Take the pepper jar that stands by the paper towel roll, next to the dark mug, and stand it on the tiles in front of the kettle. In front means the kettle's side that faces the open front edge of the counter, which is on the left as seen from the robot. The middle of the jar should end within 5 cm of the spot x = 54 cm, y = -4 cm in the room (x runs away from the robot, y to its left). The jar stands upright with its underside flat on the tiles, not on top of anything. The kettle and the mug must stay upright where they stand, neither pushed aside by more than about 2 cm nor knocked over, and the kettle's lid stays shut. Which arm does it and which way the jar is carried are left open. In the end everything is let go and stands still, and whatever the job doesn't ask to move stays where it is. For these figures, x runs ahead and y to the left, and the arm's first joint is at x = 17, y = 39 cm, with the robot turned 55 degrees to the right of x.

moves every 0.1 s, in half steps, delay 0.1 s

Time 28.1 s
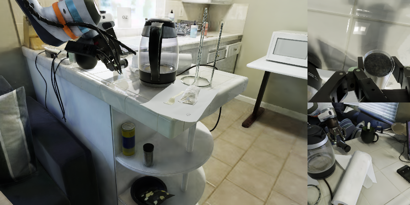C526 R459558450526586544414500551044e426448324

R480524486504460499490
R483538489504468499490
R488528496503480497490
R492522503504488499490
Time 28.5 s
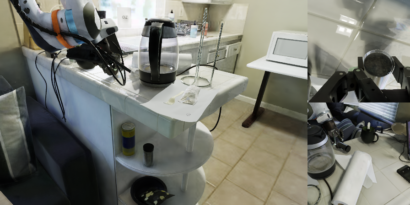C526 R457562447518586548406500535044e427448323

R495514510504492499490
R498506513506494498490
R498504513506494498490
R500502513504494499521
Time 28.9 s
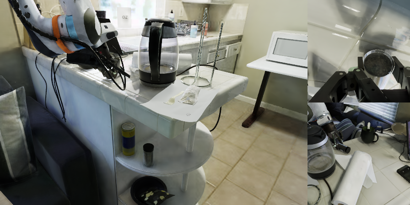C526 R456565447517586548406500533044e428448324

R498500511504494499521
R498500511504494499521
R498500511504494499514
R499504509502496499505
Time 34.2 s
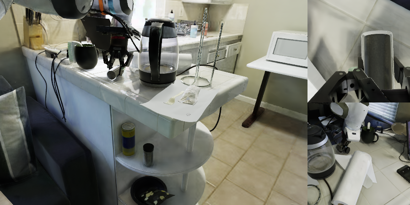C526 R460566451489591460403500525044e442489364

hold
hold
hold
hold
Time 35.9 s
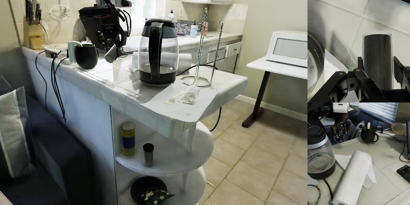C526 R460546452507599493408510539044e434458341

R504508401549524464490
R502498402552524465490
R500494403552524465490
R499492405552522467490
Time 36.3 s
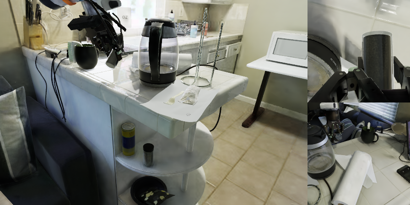C526 R463547443529595515417517553044e426448322

R495492411553522469490
R495494417553520471490
R493498424552520472490
R491500431552520472490
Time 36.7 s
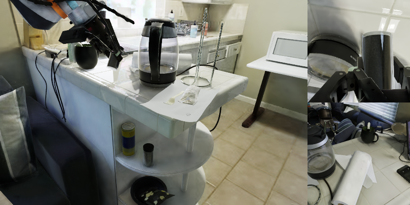C526 R466545436547583531426518565044e421444310

R491502437552518474490
R491504442552518474490
R506510432545516478490
R522514423540514480490
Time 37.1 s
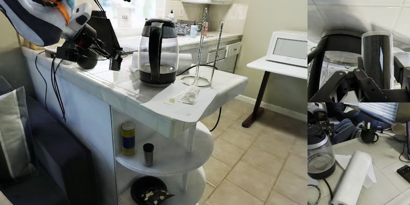C526 R468544430565561546436511576044e417443304

R545526421531512485490
R559536425523508488490
R554540437516506492490
R544542449513504495490
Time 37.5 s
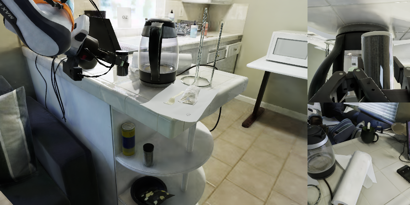C526 R477546422573546550442504581044e416443303

R531542462510504499490
R523544469508502499490
R510538473
R498534475
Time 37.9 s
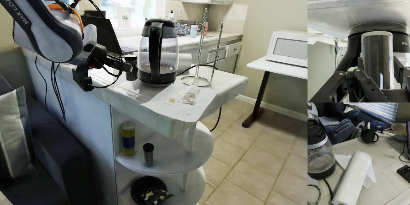C526 R484549419576540551444502583044e418443305

R490528478
R487522479
R487522479
R485522480
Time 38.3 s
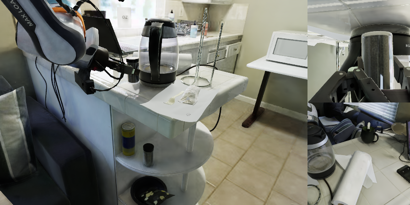C526 R485550419577539551445501583044e419443306

R487520479
R488514485
R490506491
R494498496
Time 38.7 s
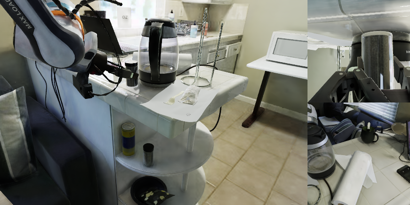C526 R484553417576541551444501583044e419443306

R497494499
R497492499
R497494499
hold
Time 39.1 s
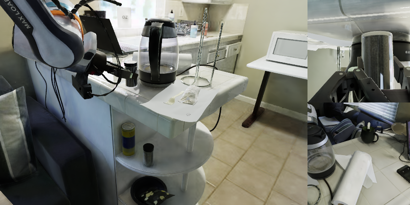C526 R484553417576541551444500583044e418443306

hold
hold
hold
hold
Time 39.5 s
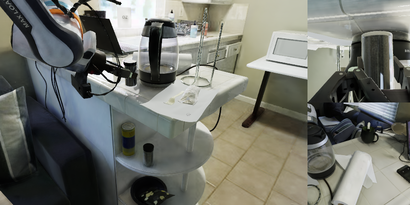C526 R483552416575541551444500583044e418443305

R512512511
R524522519
R529532524
R529538528
R524536528
R519532525
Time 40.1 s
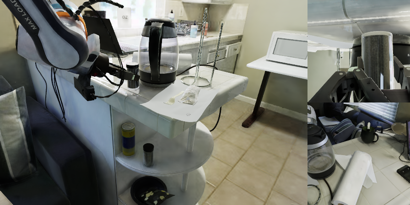C526 R485554417575541552443501582044e420443307

R516524522
R513516519
R512510517
R512506515
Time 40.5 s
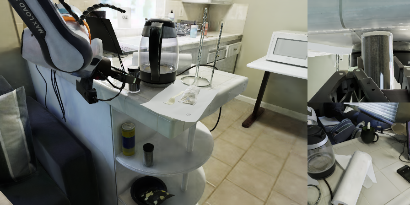C526 R486558418575542552443501582044e422444310

R512506515501502497531
R512506515501502497531
R509506514502502499531
R505508509502502499523
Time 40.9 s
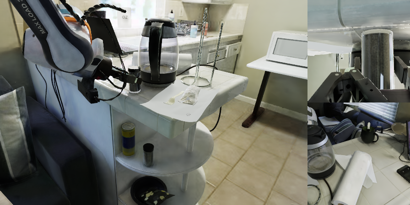C526 R487558419575541551443501582056e423444311

R499510504500500500514
R498508501500500500505
R497504499
hold
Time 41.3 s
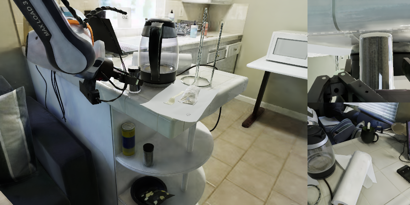C526 R488559420576541551444500583075e424444313

R499496498
R499496498
R499496498
R499496498
R499496498
R480482486
R461468473
R438450454
R418438433
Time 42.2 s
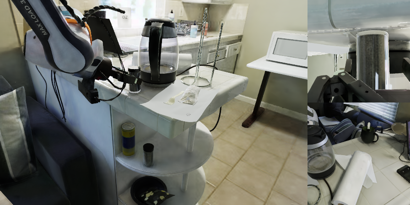C526 R486557420575540552443500582075e422444311

R410432423
R409430419
R437450433
R463470449
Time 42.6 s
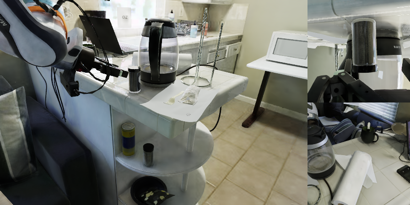C526 R474549414575540552444499583075e413442299

R485490463494500500500
R493504475492502503500
R493508481492502503500
R495506487494500502500
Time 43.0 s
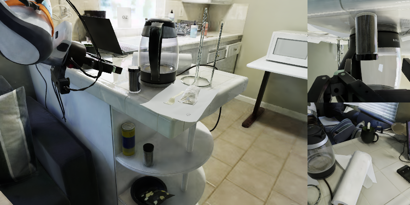C526 R471546410576539552444499583075e408443291

R497502492
R501500496
hold
hold
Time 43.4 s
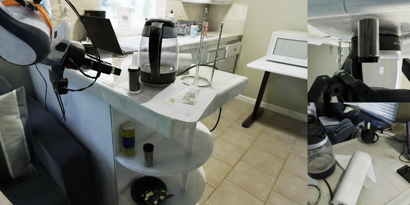C526 R471546408575541551443501582075e407443290

hold
hold
hold
hold
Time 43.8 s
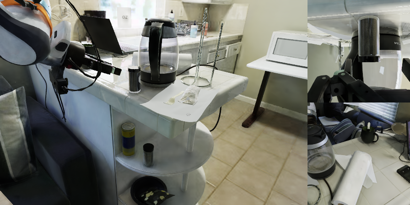C526 R471546408575541551443501582075e407443290

hold
hold
hold
hold
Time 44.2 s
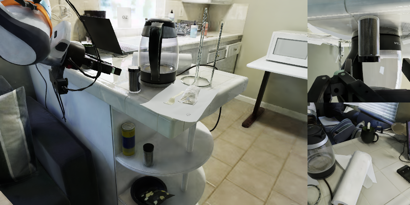C526 R471546408575541551443501582075e407443290

hold
hold
hold
hold
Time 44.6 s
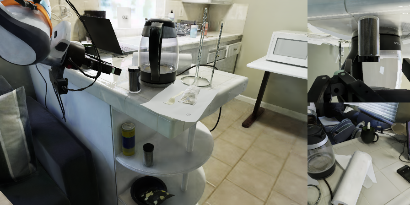C526 R471546408575541551443501582075e407443290

hold
hold
hold
hold
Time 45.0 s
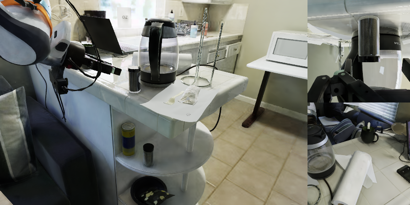C526 R471546408575541551443501582075e407443290

done
